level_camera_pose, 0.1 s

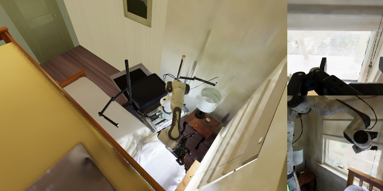R 382 1324 369, 74 36 -57, -61 -1 -79, 88. Camera 1741, 0 78 63, 100 0 0
R596831342574536443439499421088

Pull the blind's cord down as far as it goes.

R588823330568538437432500427088
